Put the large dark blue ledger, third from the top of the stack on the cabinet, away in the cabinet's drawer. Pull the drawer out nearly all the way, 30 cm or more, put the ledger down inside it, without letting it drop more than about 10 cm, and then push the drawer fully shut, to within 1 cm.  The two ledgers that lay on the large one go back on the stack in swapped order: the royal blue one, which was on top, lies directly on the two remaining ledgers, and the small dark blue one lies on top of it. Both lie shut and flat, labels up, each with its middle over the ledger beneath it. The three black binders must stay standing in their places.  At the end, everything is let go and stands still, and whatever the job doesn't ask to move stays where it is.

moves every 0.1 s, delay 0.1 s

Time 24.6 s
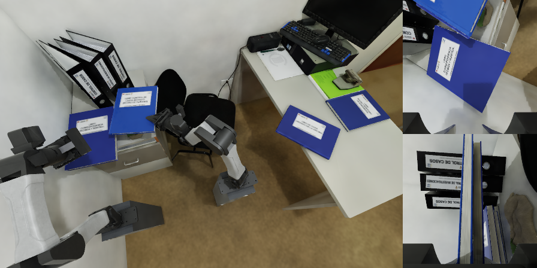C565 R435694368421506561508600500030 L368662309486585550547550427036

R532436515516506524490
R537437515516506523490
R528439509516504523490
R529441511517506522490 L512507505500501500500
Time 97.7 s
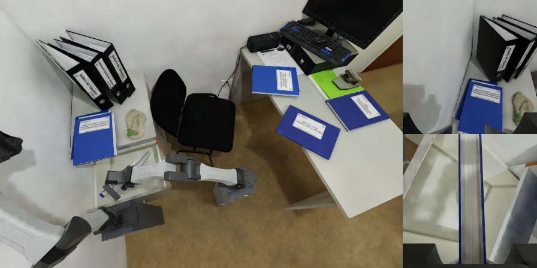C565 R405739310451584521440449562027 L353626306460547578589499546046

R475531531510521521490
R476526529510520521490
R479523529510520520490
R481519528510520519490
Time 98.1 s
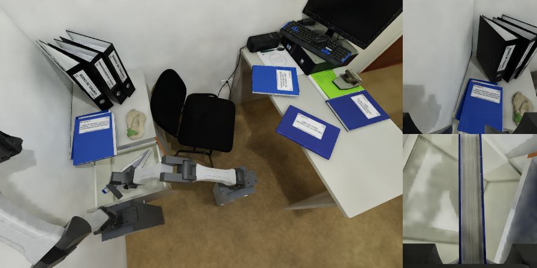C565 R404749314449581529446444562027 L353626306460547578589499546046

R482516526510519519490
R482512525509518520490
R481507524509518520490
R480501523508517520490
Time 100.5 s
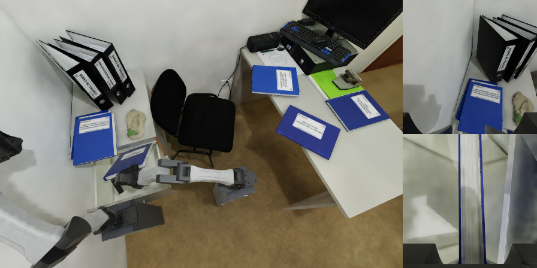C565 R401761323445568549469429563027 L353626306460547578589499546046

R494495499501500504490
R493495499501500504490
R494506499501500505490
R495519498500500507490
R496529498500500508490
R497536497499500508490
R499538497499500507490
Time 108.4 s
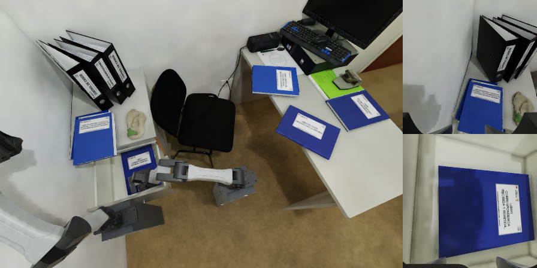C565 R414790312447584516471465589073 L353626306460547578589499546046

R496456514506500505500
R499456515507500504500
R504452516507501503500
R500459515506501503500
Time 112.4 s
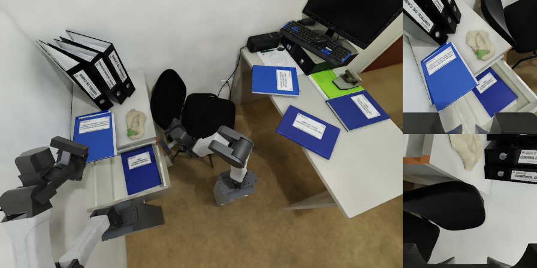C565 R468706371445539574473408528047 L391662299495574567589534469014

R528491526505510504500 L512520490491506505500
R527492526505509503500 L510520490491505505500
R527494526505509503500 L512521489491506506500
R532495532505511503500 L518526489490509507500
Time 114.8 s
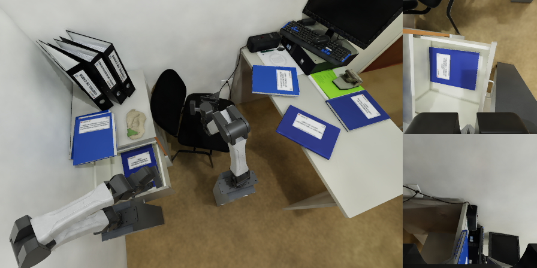C565 R528703412518513598500401514047 L426714286497596526538525411000

R534507508501514500500 L516535495496504499500
R535508507501514499500 L518534496497504498500
R534508507501515499500 L521535497498504497500
R538509509502516499500 L522542495496506498500
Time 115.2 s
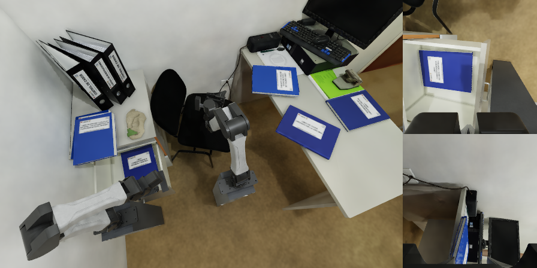C565 R538704415531511594501401512047 L430726284496597522532522408000

R533508506501514499500 L517535495497504498500
R534508506501514499500 L518534496497504497500
R535507506501515499500 L521535496497505497500
R539508509502516499500 L522543494496506498500
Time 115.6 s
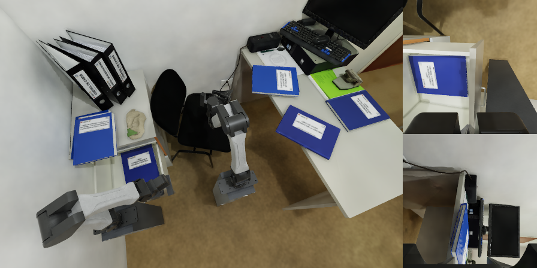C565 R547706418544509589502400509047 L434737282495598518527518405000

R533509505501514499500 L516534494497504498500
R535510504500514499500 L515534496498504497500
R536510505500515499500 L516536498498503496500
R540510508501517499500 L516543497497504497500
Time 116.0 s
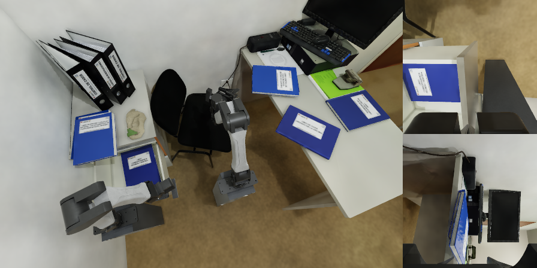C565 R557707421556507583503400506047 L437748281494599515522516404000

R545515509500519499500 L513547496498503498500
R545520508499519498500 L513545498499503497500
R541523507498518498500 L514542501500502495500
R527520502496513498500 L514527503501502495500
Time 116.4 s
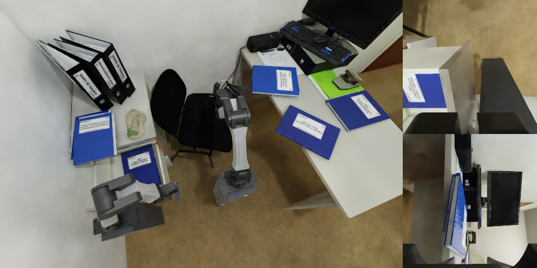C565 R570709425570503571503400501047 L437763278491599511520512403000

R520521502496510498510 L515522505502501494500
R516521502496508498510 L514519505502501494500
R515523505497508498506 L512520504501501496500
R517523502496508499500 L508519502
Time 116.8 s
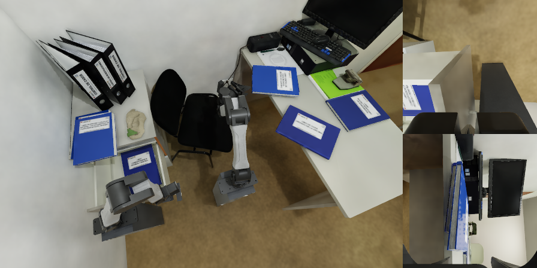C565 R575713428575502566502400500057 L438769279494599512520513403000

R516520500497507499500 L507515502
R514516499497506499500 L507513502501501497500
R512515500497505499500 L506511501
R511516500497505499500 L505511500
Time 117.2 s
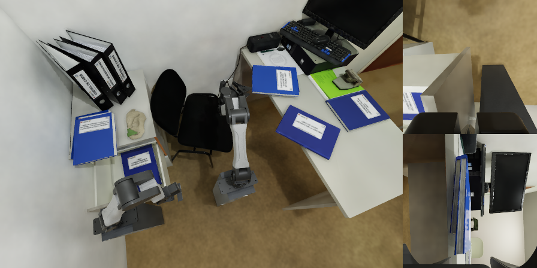C565 R578716429579501562502400500056 L439773280495599512520513403000

R511517499497505499500 L504510500
R511517499496505499500 L504510500
R510515498496504499500 L504508500
R508512497496503499500 L504506500
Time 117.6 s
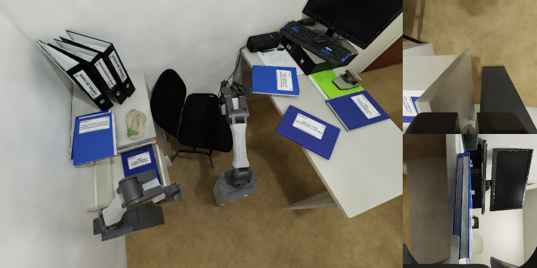C565 R579718430580500559501400499056 L439775280496599513520513403000

R507511496496503499500 L504504499
R506511496496502499500 L503503499
R505511497497502499500 L502503499
R505511497497502499500 L502503498
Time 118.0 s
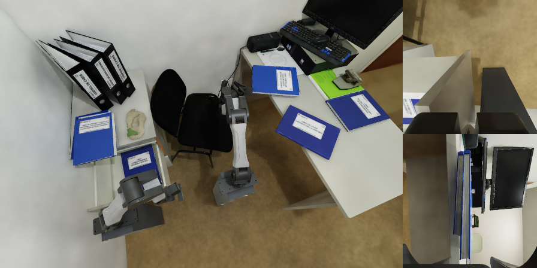C565 R580718430581500559501400500056 L440775280497599513520513403000

R505510497497502500500 L501502498
R504505497 L501501499
R502501499
hold
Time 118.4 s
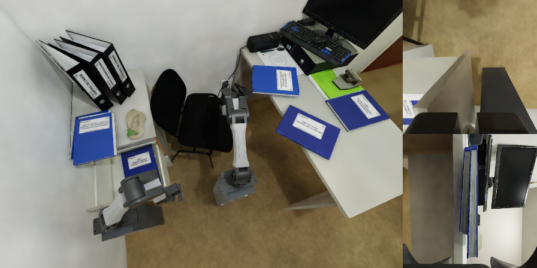C565 R581721429582501557500400502056 L440776280497599513520513403000

hold
hold
hold
hold
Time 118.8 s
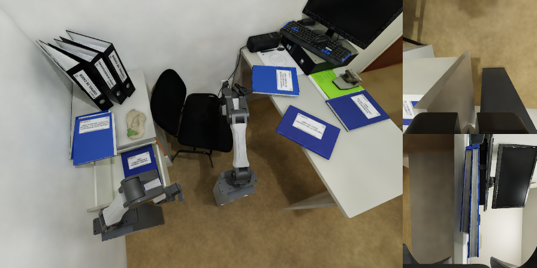C565 R581721429582502557500400503056 L440776280497599513519513403000

R499498500
R499498500
R499498500
R505497501 L498500506
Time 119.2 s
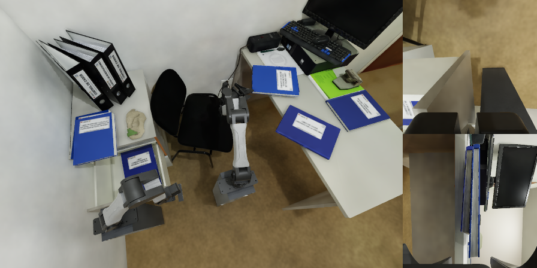C565 R581721429582502557500400503056 L440776280497599513519513403000

R510496501500498500500 L496501512501500501500
R515495503 L494501517502500501500
R520495503 L492501520503500501500
R520494507 L491500521504500501500
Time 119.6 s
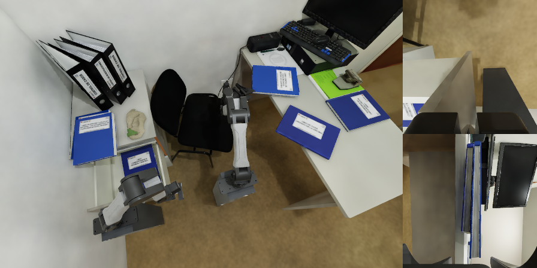C565 R585722429583503556501400504056 L440776283497599513519513403000

R517494511501497499500 L491500522505501502500
R514493515501497499500 L491500524506501502500
R512493518501496500500 L490500528507500502500
R513497518500496500500 L489500531508499502500
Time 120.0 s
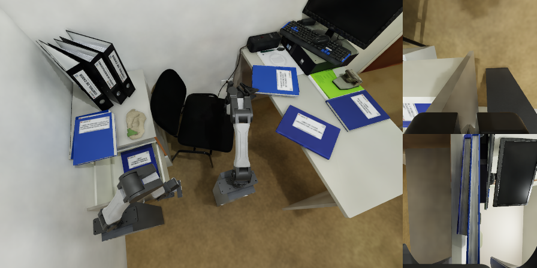C565 R590719431583501556501400501056 L438777286498599513518513403000

R514504515498497499500 L488501533508499503500
R510507511497497499500 L486501537510500504500
R506509508497497499500 L484501541511500504500
R501511504496497499500 L483500546513500504500
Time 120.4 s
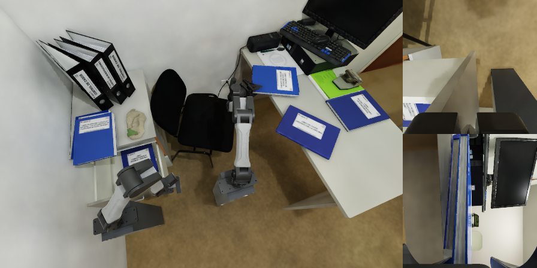C565 R594717434582501557501400500056 L436778293497599515519516403000

R499511504497497499500 L482499549514500505500
R499510504497498499500 L481498553516500505500
R499510504497498499500 L480497555517501506500
R500508503498498499460 L480496558518501506500
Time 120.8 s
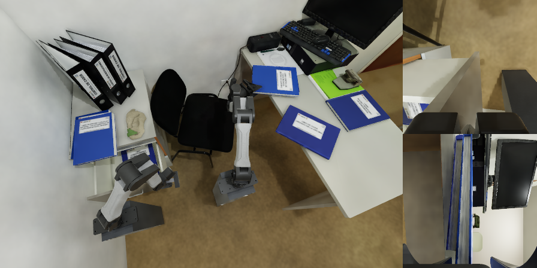C565 R594719434582501558501400501056 L433779303497597522518522404000

R500504502498499500460 L479495559519501506500
R500499501500499500460 L479494561521501507500
R501497501501500500479 L479493563522501507500
R501501500499500500486 L478493564522501507500
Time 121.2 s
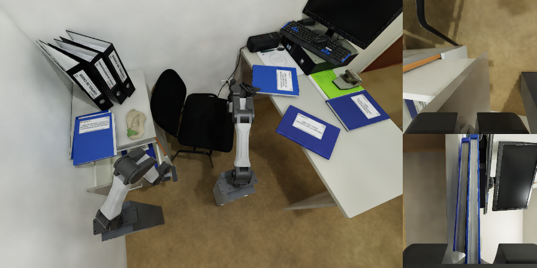C565 R594720435581501558500400502014 L429780316495594534515534407000

R501501500499500500486 L478492565522501506500
R500501500499500500486 L479490567524501506500
L479488568525501506500
L480486567524501506500
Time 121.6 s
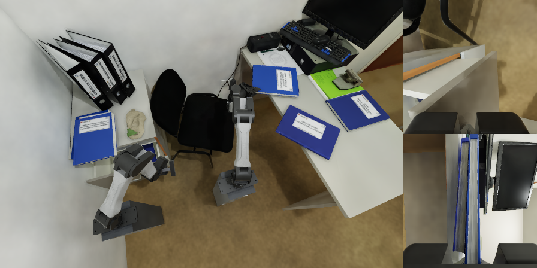C565 R594720435581501558500400502014 L424782329493589546512546412000

L481485565523500505500
L487485551519499504500
L488485546517499504500
L489485542516499503500
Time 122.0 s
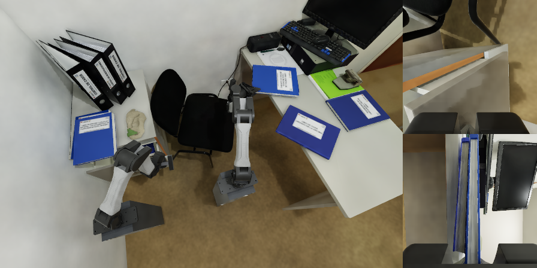C565 R594720435581501558500400502014 L421781342492581558510558419000

L491487533513499503500
L491487533512499502500
L491487532511498501500
L492487532511498501500
